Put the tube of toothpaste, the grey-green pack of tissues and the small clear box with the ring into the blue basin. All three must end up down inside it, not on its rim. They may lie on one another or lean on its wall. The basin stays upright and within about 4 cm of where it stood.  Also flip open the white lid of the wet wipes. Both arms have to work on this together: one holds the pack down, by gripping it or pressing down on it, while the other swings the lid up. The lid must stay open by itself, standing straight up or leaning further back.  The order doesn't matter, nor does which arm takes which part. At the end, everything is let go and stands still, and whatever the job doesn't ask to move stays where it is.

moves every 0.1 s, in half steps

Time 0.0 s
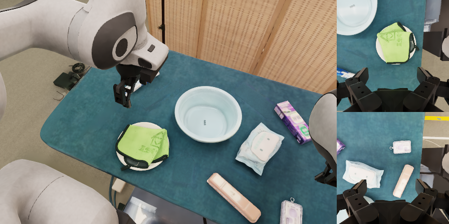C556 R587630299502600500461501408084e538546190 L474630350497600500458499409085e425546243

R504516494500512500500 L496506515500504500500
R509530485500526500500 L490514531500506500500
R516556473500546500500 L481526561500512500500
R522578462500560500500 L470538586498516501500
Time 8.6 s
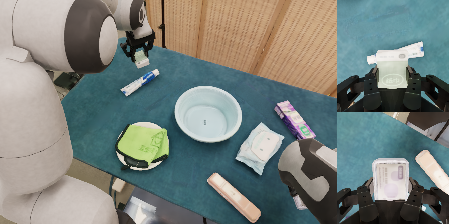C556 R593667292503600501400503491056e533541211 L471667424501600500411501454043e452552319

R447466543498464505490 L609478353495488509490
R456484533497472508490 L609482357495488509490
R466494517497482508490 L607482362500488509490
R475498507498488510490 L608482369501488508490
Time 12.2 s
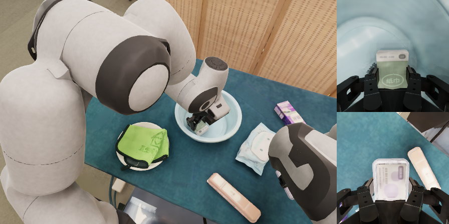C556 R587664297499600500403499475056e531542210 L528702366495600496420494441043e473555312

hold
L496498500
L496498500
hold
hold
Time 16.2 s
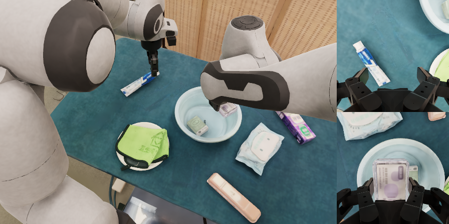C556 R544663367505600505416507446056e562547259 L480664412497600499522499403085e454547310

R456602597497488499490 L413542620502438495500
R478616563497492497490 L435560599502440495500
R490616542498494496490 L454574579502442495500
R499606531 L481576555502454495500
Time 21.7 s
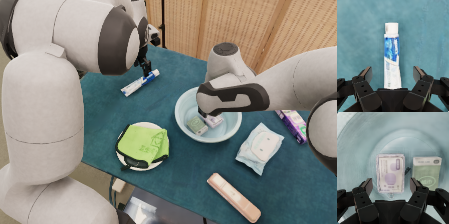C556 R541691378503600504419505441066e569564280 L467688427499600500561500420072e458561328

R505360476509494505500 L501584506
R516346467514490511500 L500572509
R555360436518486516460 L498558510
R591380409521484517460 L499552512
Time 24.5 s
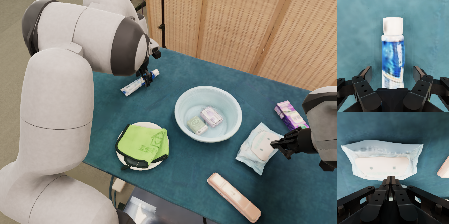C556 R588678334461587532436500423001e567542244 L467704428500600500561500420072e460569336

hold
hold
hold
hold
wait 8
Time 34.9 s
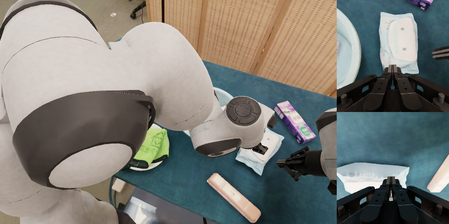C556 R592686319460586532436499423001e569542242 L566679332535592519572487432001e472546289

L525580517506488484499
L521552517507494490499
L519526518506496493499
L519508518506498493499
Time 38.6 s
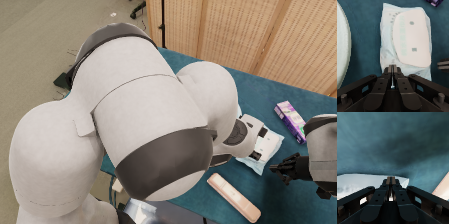C556 R590696319461587531435498424001e579546247 L568694335539589524574485434001e489556289

R501512517 L505550498
R501506517 L503556497
R502502514504496498499 L502556495
R502500514504496500499 L500558496
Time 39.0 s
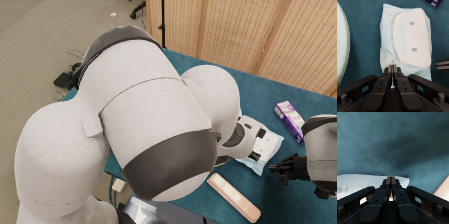C556 R589697319461587531435498424001e581547248 L568696335541588524574484434001e490557289

R504500514504496498499 L499558494
R503500512 L497562493
R501500508 L496564491
L496564491
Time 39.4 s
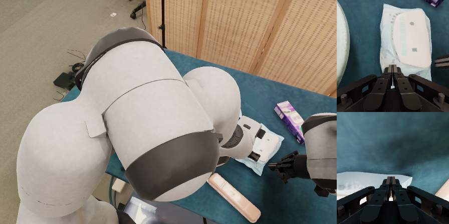C556 R590697321461587531436499423001e581547248 L568696335542588524573483434001e491558289

L496564491496500506499
L496564491496500506499
L494562492496500506499
L494562492496500506499
L494562492496500506499
L494562492496500506499
L494562492496500506499
R496500502 L494562492496500506499
R494500505500502500499 L494562492496500506499
R488502508 L494562492497500508499
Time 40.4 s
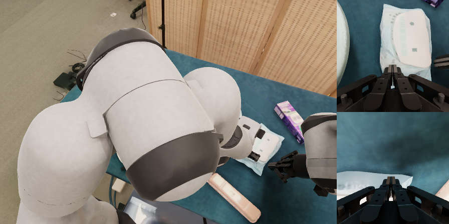C556 R589697322461587532436500423001e581547249 L568696335542587524573483434001e491558289

R485502511 L494562492497500508499
R485500511 L494562492497500508499
R483498512 L494562492497500508499
R482494513502502504499 L494562492497500508499
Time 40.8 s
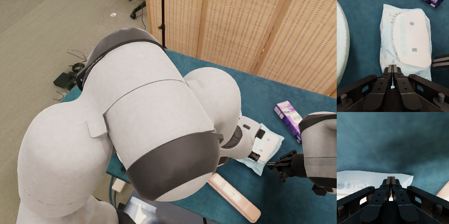C556 R589698322462587532436500423001e581547249 L568696335542587525573483434001e491558289

R478492514505502506499 L494562492497500508499
R478486514509500511499 L494562492497500508499
R478480514514498516499 L494562492497500508499
R477472517520498526499 L494564492497500508499
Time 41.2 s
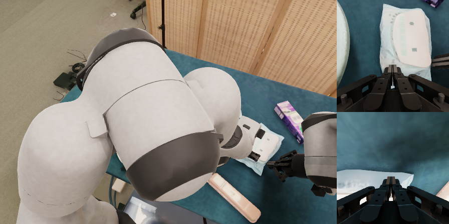C556 R588697323461585535434501425001e581547249 L568696335542587525573483434001e491558289

R477464517527498536499 L494564492497500508499
R480468518523496531499 L494564492497500508499
R485476515516498521499 L494562492497500508499
R487484515510498513499 L494562492497500508499
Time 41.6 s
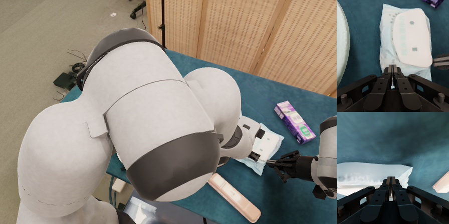C556 R587694323452577542435500424001e584548247 L568696335542587525573483434001e491558289

R486488513507498510499 L494564492497500508499
R486486513506498508499 L494564492497500508499
R486486513506498508499 L494564492497500508499
R485488511506498508499 L493562490497500508499
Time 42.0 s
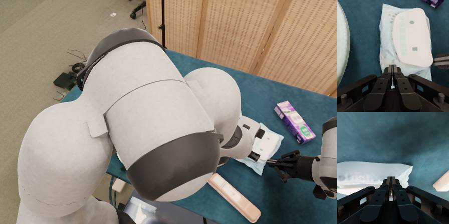C556 R587694324451576543435501424001e584548246 L568696335542587525573483434001e491558289

R487490510503498507499 L493564490497500508499
R486492508 L493564490497500508499
R486494508 L495564489497500508499
R485496507 L495562489497500508499
R485496507 L495562489497500508499
R485496507 L495562489497500508499
R491498504 L495562489497500508499
R496502500 L495562489497502508499
R499506498 L495562489497502508499
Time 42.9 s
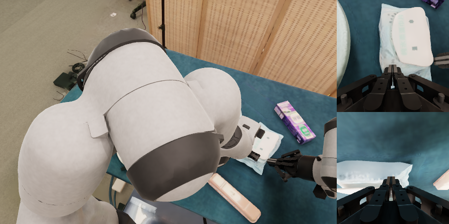C556 R587693324450575544435501424001e585548246 L568696335543587525573483434001e491558289

R503510497 L495562489497500508499
R503514497 L495562489497500508499
R501518497 L495562489497500508499
R498514501 L495562489497500508499
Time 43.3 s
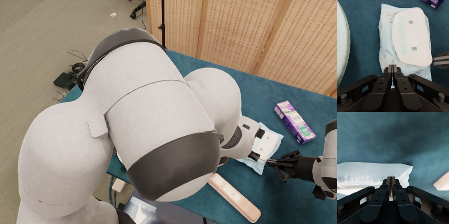C556 R587695324449574544434500424001e587549246 L568696335543587525573483434001e491558289

R495510502 L495562489497500508499
R492508506 L495562489497500508499
R487504510 L495562489497500508499
R483500512 L495562489497500508499
R480498513 L494564487497500508499
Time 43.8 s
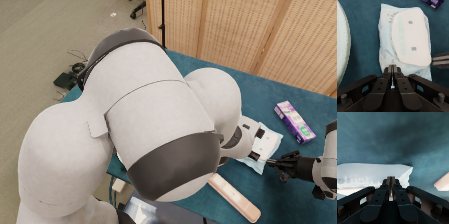C556 R588695324449574544434500424001e588549246 L568696335543587525574483435001e491558289

R479490516502498504499 L494564487497502508499
R477484517504498505499 L494564487497502508499
R475474518507498510499 L494562487495502509499
R471464519511496515499 L494564487495500509499
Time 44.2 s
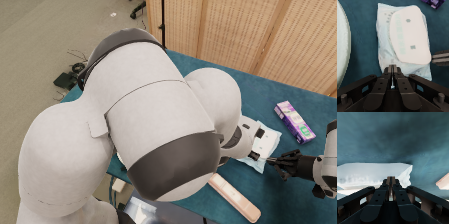C556 R588694326449572546434501425001e588549246 L568696336543587525574483434001e492558289

R472468515508496514499 L494564487495500509499
R471476509507496510499 L495564485495502509499
R471484504503496507499 L495564485495502509499
R470488500501496506499 L495562485495502509499
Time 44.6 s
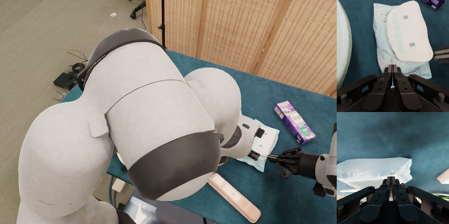C556 R588692327446569548434501425001e588549245 L568696336543587525574483434001e492558290

R470490500500496504499 L494562483495502509499
R470490500500496504499 L494562483495502509499
R471490500500496504499 L494562483495502509499
R471490500500496504499 L494562483495502509499
R471490500500496504499 L494562483495500509499
R479492496500496504499 L494566483495500509499
R489494494500494504499 L494568481495500509499
R499494492500494504499 L494572481495500509499
R507496490500494504499 L493574479495500509499
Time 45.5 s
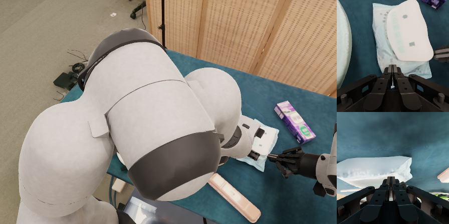C556 R588691328446568549434501425001e588549245 L568696336543587525574483434001e492559290

R514500487499494503499 L493578479495502509499
R522504486498494501499 L492580477495502509499
R521508484496494502499 L492580477495502509499
R517514484496494502499 L492582477495502509499
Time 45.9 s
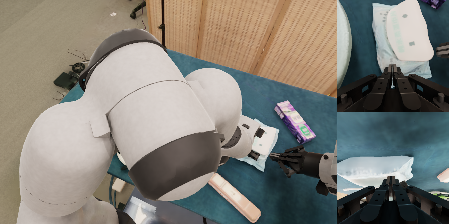C556 R590690328445568549435502424001e589550245 L568696336543587525573483434001e492559290

R511520486496492502499 L491584475495500509499
R508520488496492502499 L491584475495500509499
R506522489496490502499 L491588475495502509499
R507524490496490502499 L490590474494502511499
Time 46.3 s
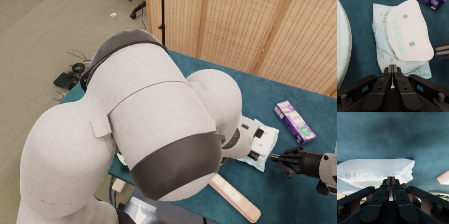C556 R590692328443567547438502422001e592551246 L568696336544586526573482434001e492559290

R506522489496492500499 L490590474494502511499
R506518489496494500499 L490590474494502511499
R505514487496494500499 L489590474494502511499
R507510486495494498499 L489590474494502511499
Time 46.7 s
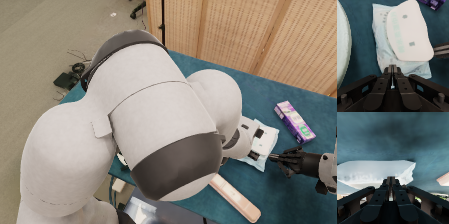C556 R590693329442567547438501421001e594553246 L568696336544586526573482434001e492559290

R507510486495496498499 L489590474494502511499
R506508484495496498499 L489590474494500511499
R503508488 L489590474494500511499
R500504491 L489590474495500513499
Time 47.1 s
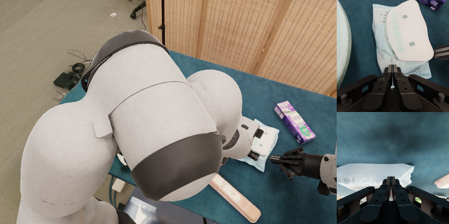C556 R591695327442568545440501420001e594553246 L568696336544586526573482434001e492559290

R498502496 L489590474495502513499
L489590474495502513499
L489590474495502513499
L489590474495502513499
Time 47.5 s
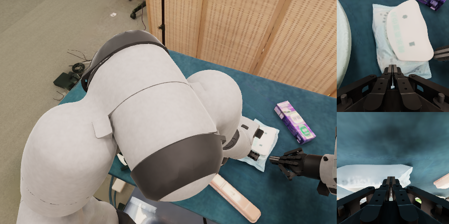C556 R590695327441568544440500420001e594553246 L568696336544586526573482434001e492559290

L489590474495502513499
L489590474493502514499
R494498505 L489592474493500514499
R485498511500498500499 L489592474493500514499
R481498515500496500499 L489592474493500514499
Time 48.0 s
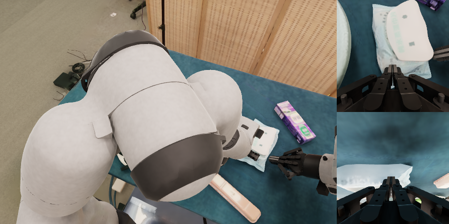C556 R590695327441568543440500420001e594553247 L569696336544586526573482434001e492559290

R476498520 L489592474493500514499
R478496519500496500499 L489592474493500514499
R480496518 L489592474493500514499
R485492515 L489592474493500514499
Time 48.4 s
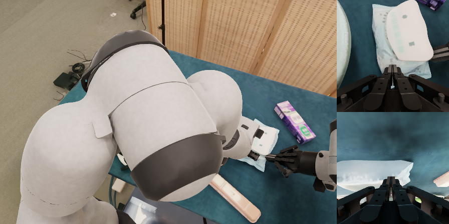C556 R587694329440568542442499419001e593553248 L569696336544586526573482434001e492559290

R483486516502498499499 L489592474493500514499
R484478518 L489592474493500514499
R483470521502496499499 L489592474493500514499
R479460522 L489592474493500514499
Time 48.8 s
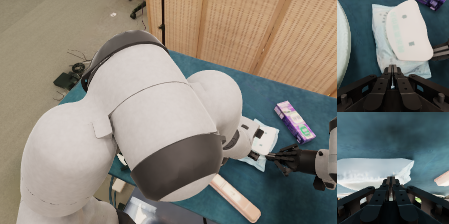C556 R587693330440568542442499418001e592552248 L569696336544586526573482434001e492559290

R476454524502494499499 L489592474493500514499
R474452525500492500499 L489592474493500514499
R479456521499492498499 L489592474493500514499
R485468511 L489592474493500514499
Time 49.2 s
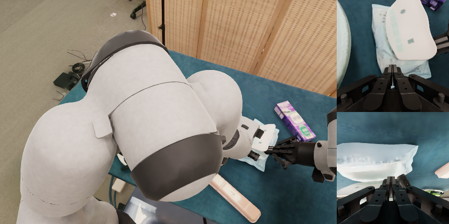C556 R584687334438568540445499416001e588550248 L569696336544586526573482434001e492559290

R491478504 L489592474493500514499
R495488498 L489592474493500514499
R497492497 L489592474493500514499
R496492495 L489592474493500514499
R496492495 L489592474493500514499
R497494497 L489592474493500514499
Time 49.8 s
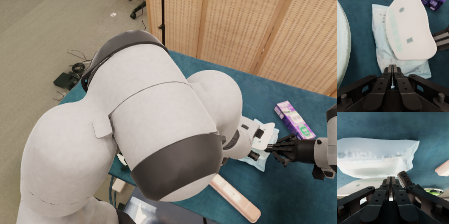C556 R583686335438568539446500416001e587550248 L569696336544586526573482434001e492559290

R496494495 L489592474493500514499
R498496495 L489592474493500514499
R499498494 L489592474493500514499
R499500494 L489592474493500514499
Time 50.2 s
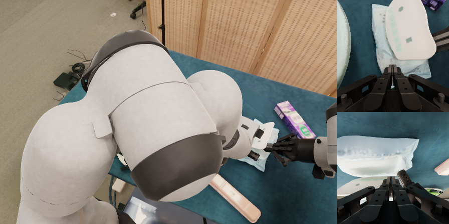C556 R583686334438568539446500416001e586549247 L569696336544586526573482434001e492559290

R500502496 L489592474493500514499
L489592474493500514499
L489592474493500514499
L489592474493500514499
L489592474493500514499
R496496520 L487592475493500514499
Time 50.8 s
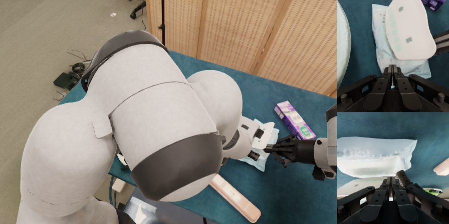C556 R583686334438568539446499416001e586549247 L569696336544586526573482434001e492559290

R492494536498498496499 L489592474493500514499
R491490559497498493499 L489592474493500514499
R490488577495498489499 L487592475493500514499
R491490587493500485499 L487592475493500514499
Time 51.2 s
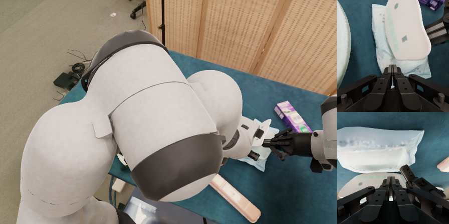C556 R581683339439570537448499415001e585549248 L569696336544586526573482434001e492559290

R493496587493500484499 L487592475493500514499
R496502570494502487499 L487592475493500514499
R496508561492502486499 L487592475493500514499
R497514552492504486499 L487592475493500514499
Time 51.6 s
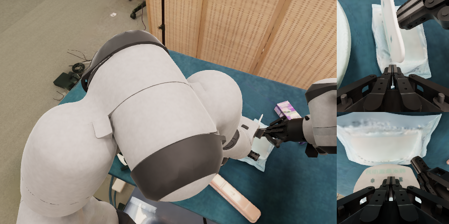C556 R579681347443575533448499414001e582549251 L569696336544586526573482434001e492559290

R497516547491504484499 L487592475493500514499
R497516543493504485499 L487592475493500514499
R500516535495502489499 L487592475493500514499
R500518530496502491499 L487592475493500514499
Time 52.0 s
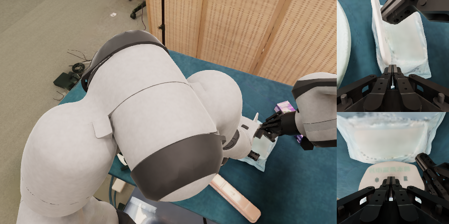C556 R577681351448580530448499414001e581549253 L569696336544586526573482434001e492559290

R502518530496504491499 L487592475493500514499
R500520530497504488499 L487592475493500514499
R497518532497504488499 L487592475493500514499
R496518530498502490499 L487592475493500514499
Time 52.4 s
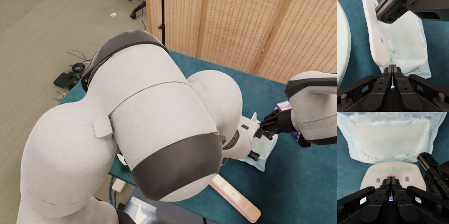C556 R576681352451582529448499415001e580549254 L569696336544586526573482434001e492559290

R501516526499502492499 L487592475493500514499
R506514524 L487592475493500514499
R510514522 L487592475493500514499
R511514519 L487592475493500514499
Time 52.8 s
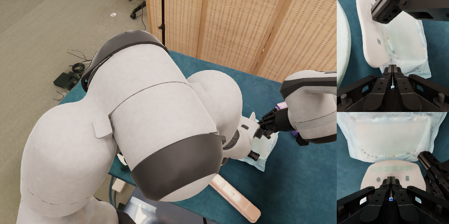C556 R575682353452583528448499414001e579549255 L569696336544586526573482434001e492559290

R509514520 L487592475493500514499
R506514517 L487592475493500514499
R502510514 L487592475493500514499
R500506509 L487592475493500514499
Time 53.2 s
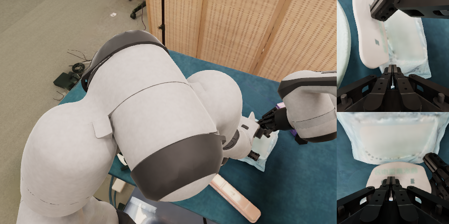C556 R576683355454584529447500415001e580550257 L569696336544586526573482434001e492559290

R502502504 L487592475493500514499
L487592475493500514499
R501496497 L487592475493500514499
R501496497 L487592475493500514499
R498496496 L487592475493500514499
R498496496 L487592475493500514499
R498496496 L487592475493500514499
R498496496 L487592475493500514499
R498496496 L487592475493500514499
R498496496 L487592475493500514499
R498496496 L487592475493500514499
R498498496 L487592475493500514499
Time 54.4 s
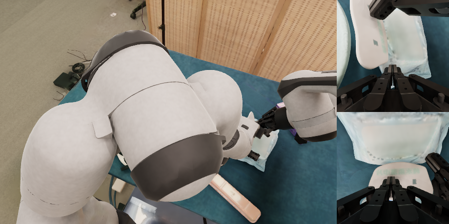C556 R576684356454584529447500415001e581551257 L569696336544586526573482434001e492559290

R498498496 L487592475493500514499
R498500496 L487592475493500514499
R498500495 L487592475493500514499
R498500495 L487592475493500514499
R498500496 L487592475493500514499
L487592475493500514499
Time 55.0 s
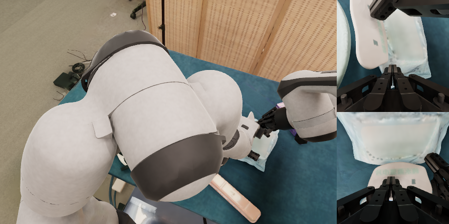C556 R576684356454584529447500415001e580550257 L569696336544586526573482434001e492559290

L487592475493500514499
L487592475493500514499
R510490493 L487592475493500514499
R521480488497500499499 L487592475493500514499
R542462477 L486592469493500514499
R557446466496500495499 L486592464493500514499
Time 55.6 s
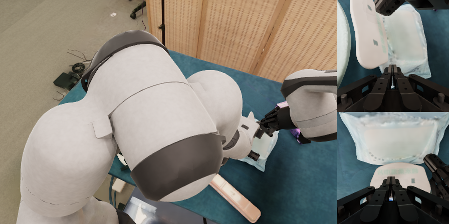C556 R579681355455584529447500415001e579549255 L569696336544586526573482434001e492559289

R578430450495500494540 L486592458493500514499
R592418437491500491540 L485592452493502514499
R594416427491500489540 L484592446493502514499
R595418423491500489540 L485592441493502514499
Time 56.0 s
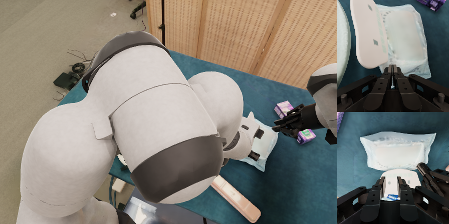C556 R593670347459587526447501415025e573544248 L569696336544586526574482435001e493559289

R579428427491500489540 L484592435493502514499
R566440433491500491540 L482592431493504514499
R547456448493500494540 L481592428493504514499
R535468460496500495538 L478592427493504514499
